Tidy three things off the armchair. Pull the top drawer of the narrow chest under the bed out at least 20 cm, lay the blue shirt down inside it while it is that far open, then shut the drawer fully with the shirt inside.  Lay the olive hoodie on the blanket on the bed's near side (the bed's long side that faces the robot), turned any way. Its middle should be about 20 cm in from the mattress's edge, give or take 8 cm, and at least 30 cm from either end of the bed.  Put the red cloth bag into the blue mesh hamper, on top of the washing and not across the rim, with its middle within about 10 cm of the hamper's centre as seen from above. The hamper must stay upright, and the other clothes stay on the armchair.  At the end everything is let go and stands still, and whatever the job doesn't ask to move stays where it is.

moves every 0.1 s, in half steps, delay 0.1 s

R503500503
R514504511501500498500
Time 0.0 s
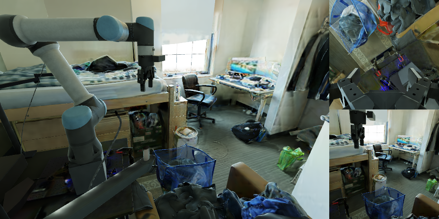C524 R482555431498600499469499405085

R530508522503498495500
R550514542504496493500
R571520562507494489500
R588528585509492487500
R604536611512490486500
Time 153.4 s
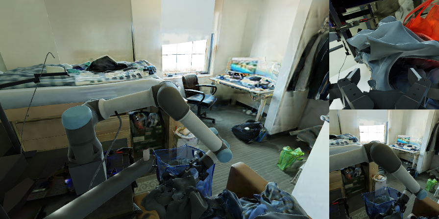C524 R540683413423546455556582489085

R503510503497500505500
R503510503497500505500
R503510503497500505500
R503510503497500505500
R503510503495500506500
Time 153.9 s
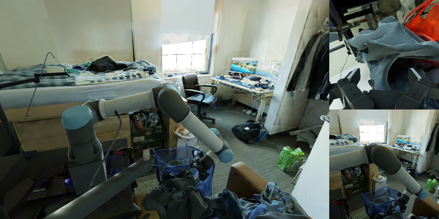C524 R541684414422544455554583487085

R503512503495500506500
R502510501497500505500
R500510500
R500508500
R498508499
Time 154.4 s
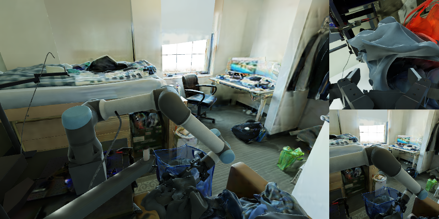C524 R542684414421541454552584486085

R498508499
R498508499
R498506499
hold
hold
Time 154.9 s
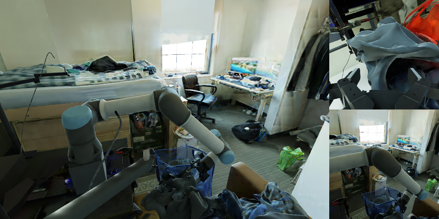C524 R542685414421541454552584486085

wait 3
R502504499
R504510499
R506514498
R506518498
R506518498
R506518498
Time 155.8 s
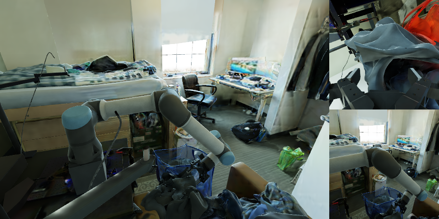C524 R542687414421541454552584486085

R506516498
R506516498
R503514497
R503514497
R503510497
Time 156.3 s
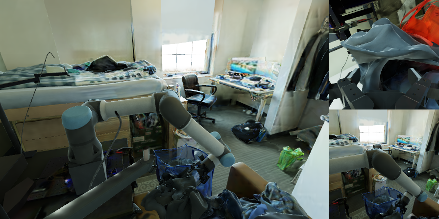C524 R543689414421541454552584486085

R503510497
R503508497
R503508497
R503508497
R503508497
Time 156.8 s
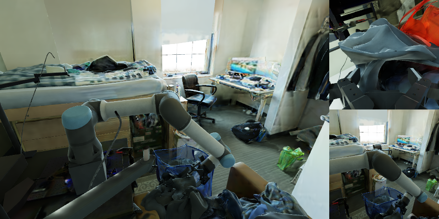C524 R543691414421541454552584486085

R501508498
R501508498
R501508498
R503508497
R503508497
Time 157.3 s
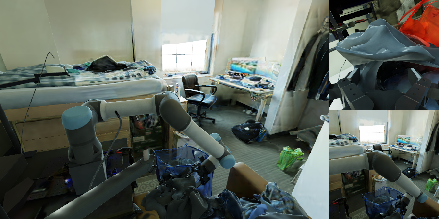C524 R544692414421541454552584486085

R503508497
R503506495
R501504496
R501502496
hold
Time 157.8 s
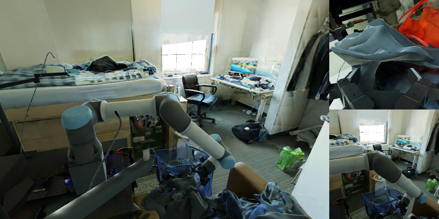C524 R544693414421541454552584486085

hold
R496490493498496515500
R490480488496490528500
R482476482495488533500
R475474480495488533500
R479480485497492524500
R475486487498494515500
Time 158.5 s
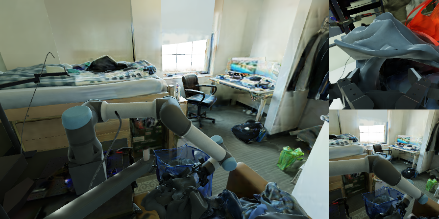C524 R543691412419532451543589486085

R475490487498496509500
R473494487
R475494487
R477492486
R480490487
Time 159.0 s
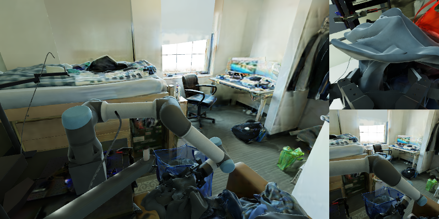C524 R538690410418525448537592486085

R482490489
R484490488
R486490489
R487490491
R489490491
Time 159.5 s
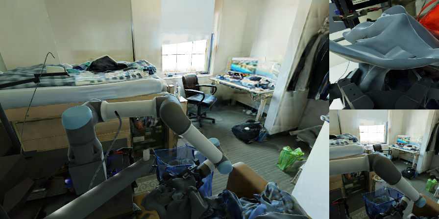C524 R534690407418525448537592486085

R491490492
R492490494
R494490495
R496490495
R496490495
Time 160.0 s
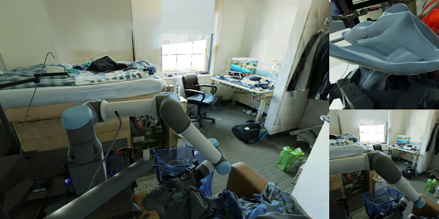C524 R532690406418525448537592486085

R499490496
R499490496
R499490496
R497490497
R497490497
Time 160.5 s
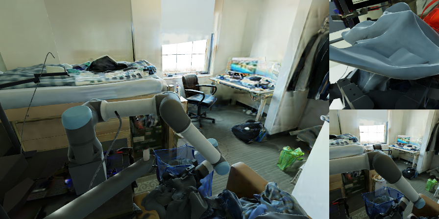C524 R531690406418525448537592486085

R497490497
R497490497
R496492495
R496492495
R494492495
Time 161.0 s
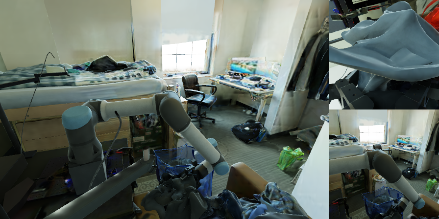C524 R530690405418525448537592486085

R495492497
R498492499
R498492499
R498494501
R498494501
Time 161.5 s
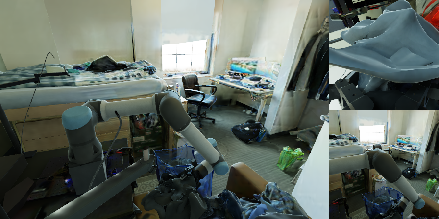C524 R530689405418526448537592486085

R498494501
R498494501
R498494501
R498494501
R498494501
R498494501
R498494501
R498494501
R498494501
R498488501500502500479
R496484501500502500479
R496480499500502500460
R496476499500502500460
R496478501500500500460
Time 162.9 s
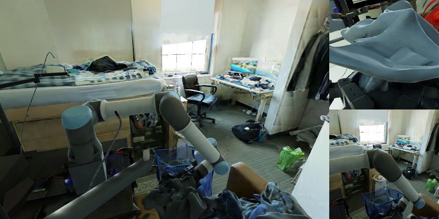C524 R530689404418526448537592486069

R498480501500500500460
R499484502502500499460
R499488502500500500460
R499490502500502500461
R497490503501502502466
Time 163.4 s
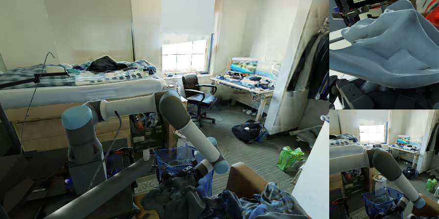C524 R530687404419526448538592487034

R497490503501502502468
R497490503501502502470
R499490502501500502472
R499490502501500502473
R499490502501500502473
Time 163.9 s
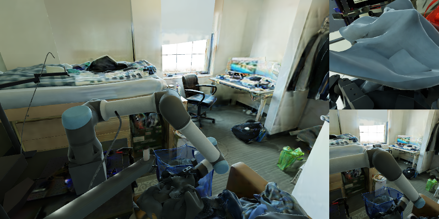C524 R530687404418526448538592486026

R499492502501500502474
R499492502
R499492502
R499492502
R499492502
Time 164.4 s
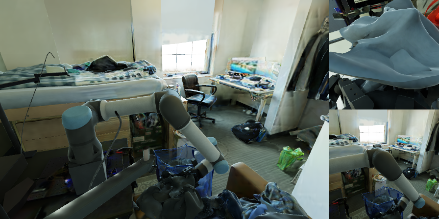C524 R530687404418526448537592487025

R499492502
R499492502
R499492502
R499492502
R499492502
R499492502
R499492502
R499492502
R499492502
R499492502
R499492502
R499492502
R499492502
R503480503
R507470504
R510458505
R509460503
R512456505
R514452504
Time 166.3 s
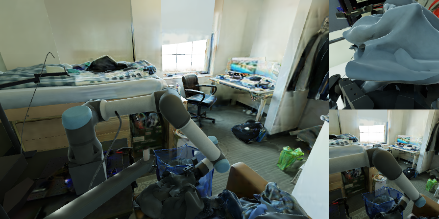C524 R530684404418525448537592487025

R516448504
R514456504
R515454502501500498490
R517452501503502495478
R518448499505502494479
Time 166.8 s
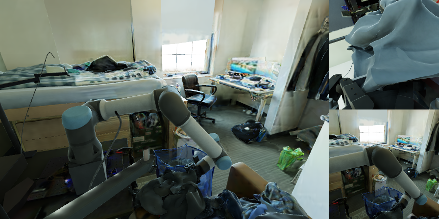C524 R532679404418525449537592487021

R518444497507502494480
R518450497507502494482
R518450497507502494486
R518448497507502494488
R518446497506502492489
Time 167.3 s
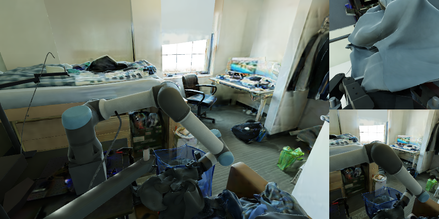C524 R534674404418528450538592489011

R517444495508502491489
R515448495506502492490
R515448495507502494490
R517448495507502494490
R517446495507502494490
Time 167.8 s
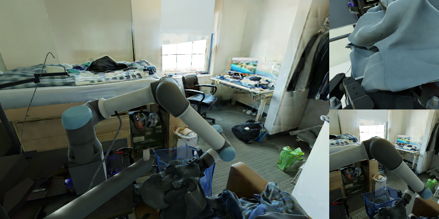C524 R536667402419532451541591492010

R517444495508502493490
R515448495507502494490
R512460498505502494490
R510470499
R506478500
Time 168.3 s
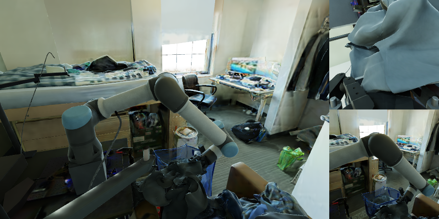C524 R538661402419536453543590494009

R504484501
R504486501
R502488501
R502490501
R502492501
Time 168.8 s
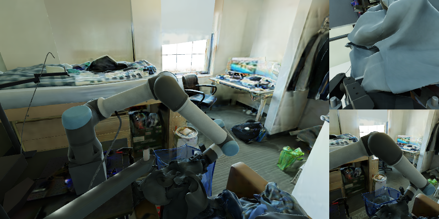C524 R539660401420537453544590494009

R501494502
hold
hold
hold
hold
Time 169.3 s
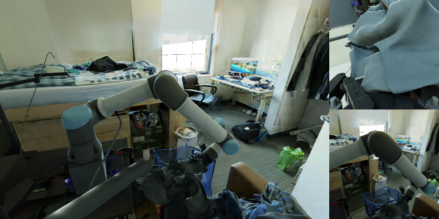C524 R539659402420537454545589494009

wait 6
R504490501501502498491
R516456504505504488491
R532404509511510474491
R549340517517514458491
R559280522523518443491
R560230526529520431491
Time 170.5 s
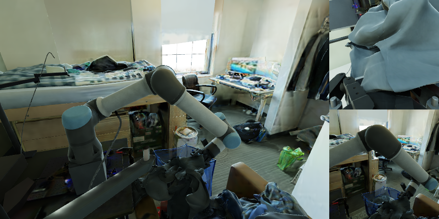C524 R542649403422546457552585496009

R544278522525516443491
R534258523527516436491
R522246525528514433491
R514298519521510446491
R504286522523508443491
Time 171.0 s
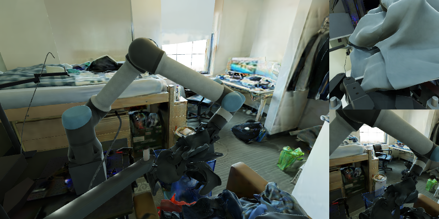C524 R548617406436571470574567500009

R496292520521506444491
R489304520519504446491
R488338516516504456491
R490388509511502467491
R493430504506502479491
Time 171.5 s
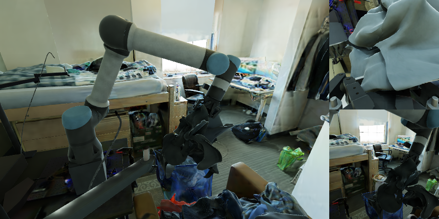C524 R548585410460590482591542504009

R498462499503500489491
R499480498502500493491
R501488496
R501492496
R501494496
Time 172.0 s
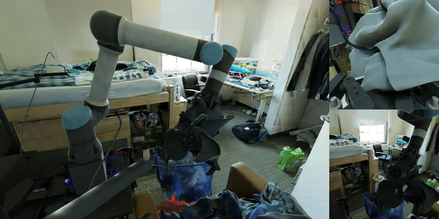C524 R547578411465592484593536505009

R501496498
hold
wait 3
R504500507499502498491
R509490524498506494491
R520476553500514485491
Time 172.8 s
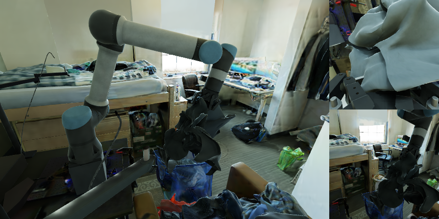C524 R548578410466593484594535504008

R532458586501522477491
R541438625505530467492
R548416661509538460492
R548394696515544454492
R542374725521550450492
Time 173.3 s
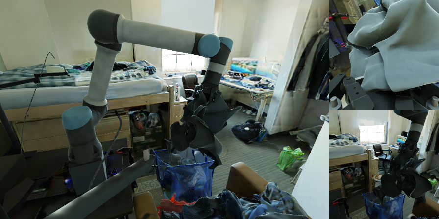C524 R551573421474596488597525495008

R531396683520540461492
R519380699524542462492
R507366713530544462492
R503390672526534469492
R491370695533538469492
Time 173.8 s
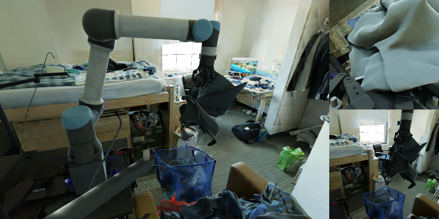C524 R557555453497600503596504471008

R476354707540538472492
R477378668534530480492
R462362682540532480492
R447352687543530483492
R435342695548530486492
